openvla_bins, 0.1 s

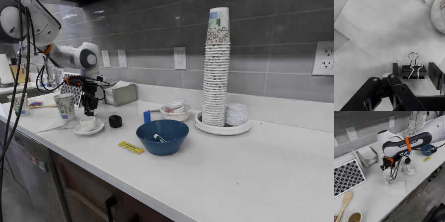R -403 14 969, -9 98 17, -74 -18 64, 47. Camera 334, -5 -94 -34

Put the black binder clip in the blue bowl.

128 128 128 128 128 128 137
